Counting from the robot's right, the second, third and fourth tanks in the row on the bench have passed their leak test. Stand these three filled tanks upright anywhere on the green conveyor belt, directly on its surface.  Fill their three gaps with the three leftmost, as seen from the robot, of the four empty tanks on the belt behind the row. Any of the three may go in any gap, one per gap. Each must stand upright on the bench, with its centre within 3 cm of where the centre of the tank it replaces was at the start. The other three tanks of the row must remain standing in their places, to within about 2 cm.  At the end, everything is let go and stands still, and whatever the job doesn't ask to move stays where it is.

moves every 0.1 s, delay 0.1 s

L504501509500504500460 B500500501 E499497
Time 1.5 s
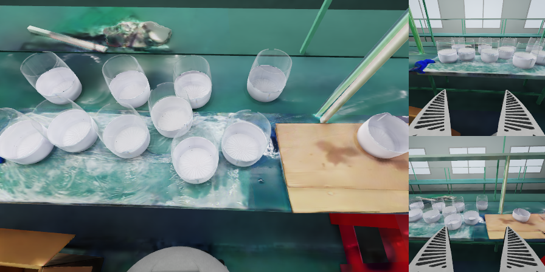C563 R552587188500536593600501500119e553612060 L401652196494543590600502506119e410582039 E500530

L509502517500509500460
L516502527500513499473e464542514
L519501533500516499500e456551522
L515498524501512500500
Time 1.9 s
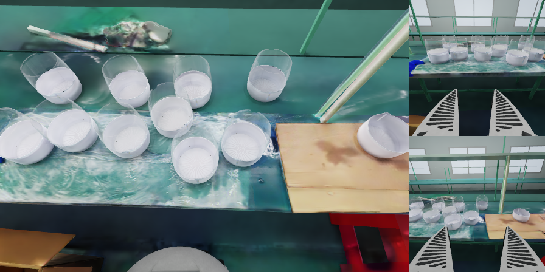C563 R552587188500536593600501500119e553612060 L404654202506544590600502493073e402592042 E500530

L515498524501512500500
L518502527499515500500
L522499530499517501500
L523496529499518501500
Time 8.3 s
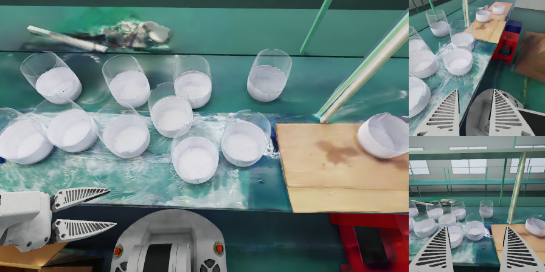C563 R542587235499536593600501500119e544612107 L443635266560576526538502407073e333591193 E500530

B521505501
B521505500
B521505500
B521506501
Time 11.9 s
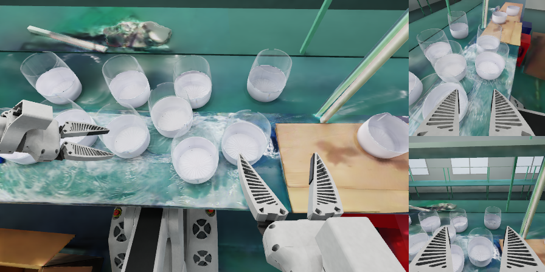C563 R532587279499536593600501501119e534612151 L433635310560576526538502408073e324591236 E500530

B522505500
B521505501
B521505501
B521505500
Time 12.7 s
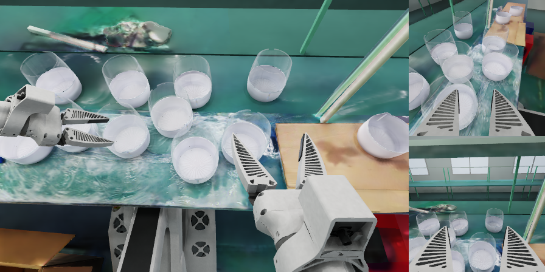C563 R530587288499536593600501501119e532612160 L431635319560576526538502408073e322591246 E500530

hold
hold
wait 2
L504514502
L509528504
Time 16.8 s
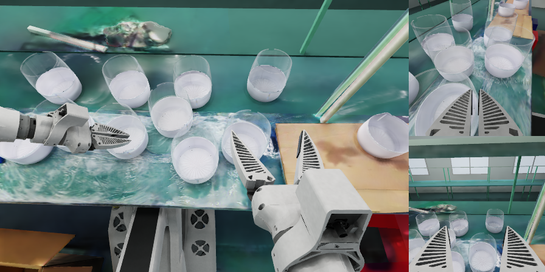C563 R529587289499536593600501501119e532612162 L437655322560576526538501408013e322589249 E500530

L506476505
L507467509e501485511
L504458511503499499490e499479510
L499451513504498500490
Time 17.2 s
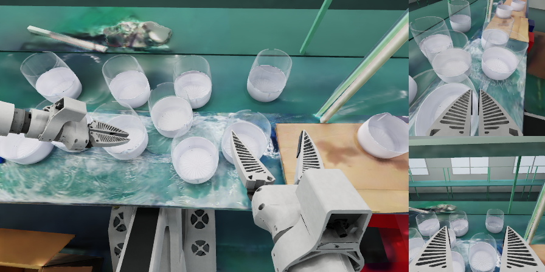C563 R529587289499536593600501501119e532612162 L439648321560577523538498407013e322587252 E500530

L498450514505496500490
L501451512504496499490
L502453509502497499490e501476510
L501451510503497499490e498462507
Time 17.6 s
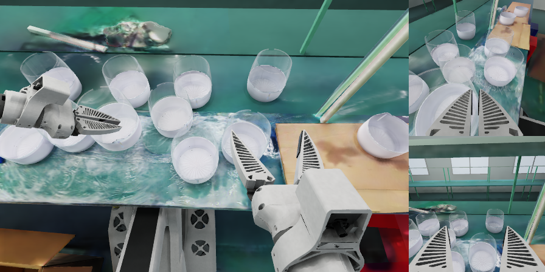C563 R529587289499536593600501501119e532612162 L438632323558577526542499409013e323582257 E500530

L498446516505495499490
L498445520505494498490
L492450518504494499490
L487452519504494499490e497461492
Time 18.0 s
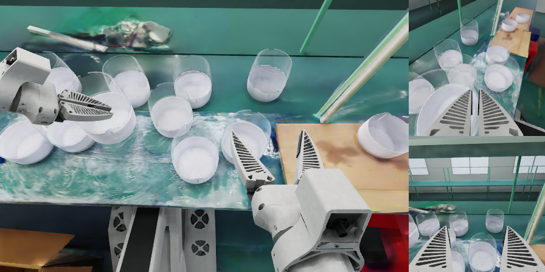C563 R529587290499536593600501501119e532612162 L437616324557577529546499411014e323569259 E500530

L490467518504495499490
L498478513504497498490
L504489506
L503492504
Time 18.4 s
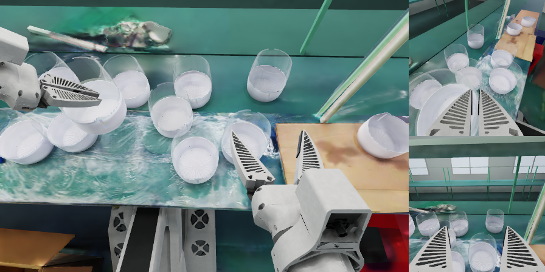C563 R529587290499536593600501501119e532612162 L433608328555577532550501413014e322561258 E500530

L503492506
L503492505
L502494504
L501497502
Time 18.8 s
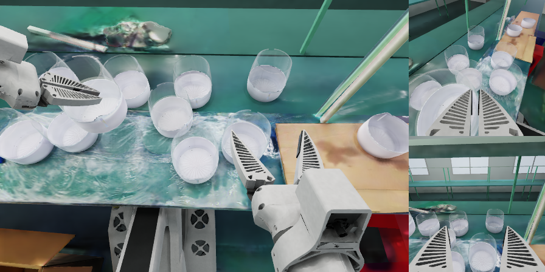C563 R529587290499536593600501501119e532612162 L434607328555576533550501414014e322560257 E500530

L501498501
hold
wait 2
L494495505500499500490
L487491509500497500490
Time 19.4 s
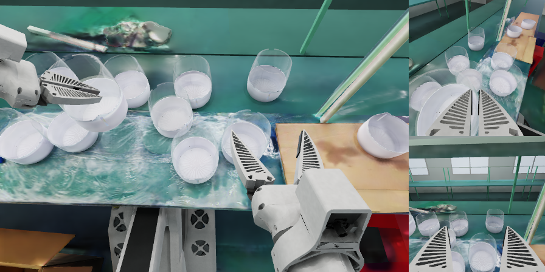C563 R529587290499536593600501501119e532612162 L434606329556576534550501414014e322560257 E500530

L477491515500495501490e496487486
L471493517500494501490e494487483
L468492520501494500490
L468496521501494500490
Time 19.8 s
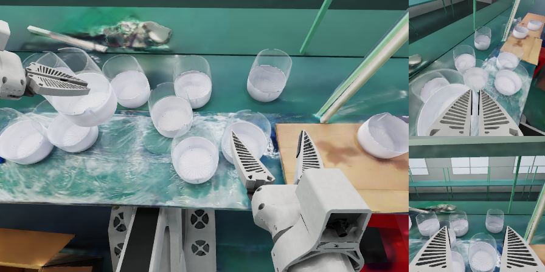C563 R529587290499536593600501501119e532612162 L425603335553576537556502417014e321557253 E500530

L469503518499494500490
L469504515498494500490e496494485
L468503517499494500490e497492486
L468496519501494500490
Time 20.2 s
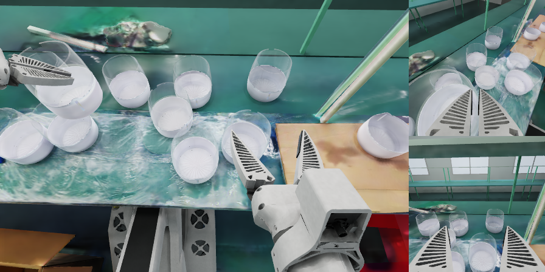C563 R529587290499536593600501501119e532612162 L412604342550576541562501422014e320556248 E500530

L470496521501494500490
L470500518499494500490
L470501517499494499490
L469501518499494500490
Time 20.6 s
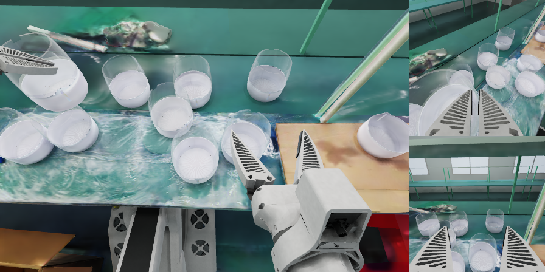C563 R529587290499536593600501501119e532612162 L400602350546576546569502427014e319555245 E500530

L469501519500495500490
L470500518500495500490
L471499517500495499490
L470499518500494499490
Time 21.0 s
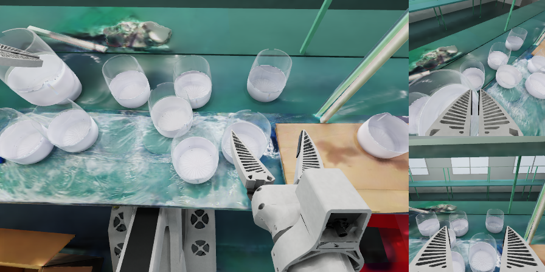C563 R529587290499536593600501501119e532612162 L387603358543576549574502433014e319555244 E500530

L471498519500494500490
L471498519500494500490
L472498518500495500490
L472499517500495499490
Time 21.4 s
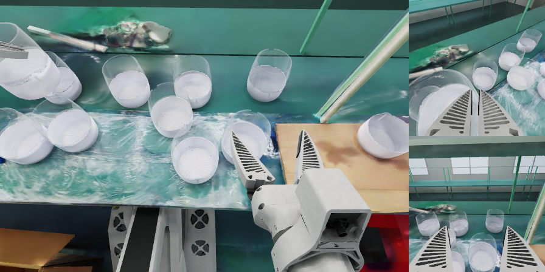C563 R529587290499536593600501501119e532612162 L374603365538576553580502440014e319555245 E500530

L472497519500495499490
L472497519500495500490
L473497519500495500490
L474496519501496499490
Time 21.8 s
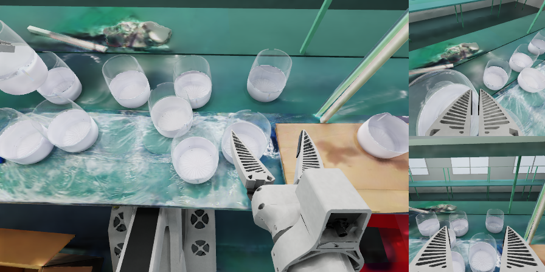C563 R529587290499536593600501501119e532612162 L361604373534576555584502446014e320554247 E500530

L474496519501495499490
L473496519500495500490
L473498518500495500490
L475496519501495499490
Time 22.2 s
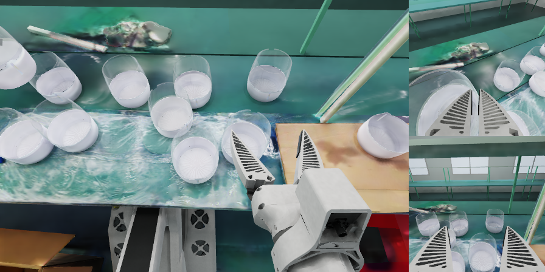C563 R529587290499536593600501501119e532612162 L348604380529576558588502453014e321554251 E500530

L474496519501496499490
L473497519500495499490
L474495519500495499490
L475495519500496500490
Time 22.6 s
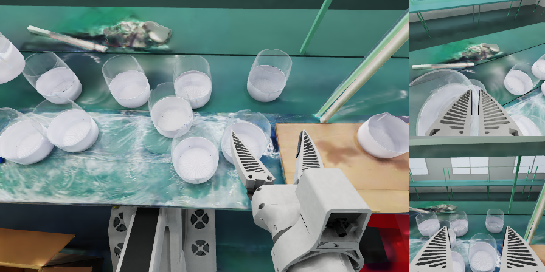C563 R529587290499536593600501501119e532612162 L335604387525576560592502460014e323552257 E500530

L475495520501496500490
L475494520501495499490
L476497520500495499490
L476497520500495499490
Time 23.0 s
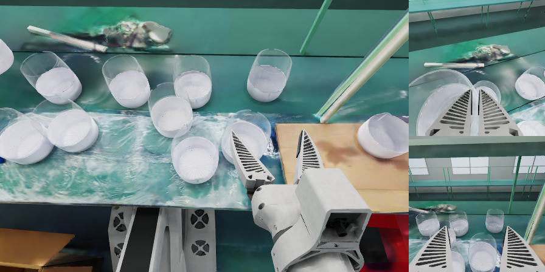C563 R529587290499536593600501501119e532612162 L322604395520576561594502467014e327550264 E500530

L478501520501495499490
L479506519501495499490
L483517516500496500490
L487522514500496500490
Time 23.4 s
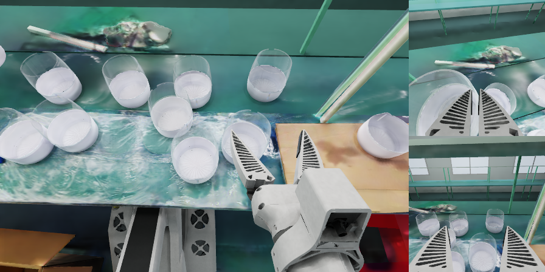C563 R529587290499536593600501501119e532612162 L310607401515576563597502475014e334547273 E500530

L496528511500496499490
L499533507500496499490e493520499
L501537503e487525494
L498541500499497500490
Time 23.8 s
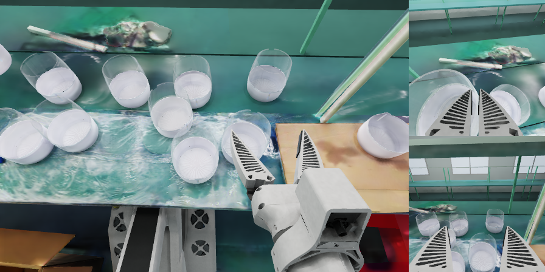C563 R529587290499536593600501501119e532612162 L307617406512575565598502480014e337550278 E500530

L498545500498496500490
L502543499498497499490e497517500
L499540500499497500490
L497534503500498500490
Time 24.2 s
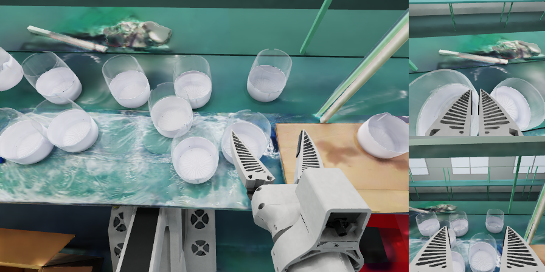C563 R529587290499536593600501501119e532612162 L305633407509576565599501485014e335559277 E500530

L498535502
L502534501
L504523501e502512502
L505518501e500511500
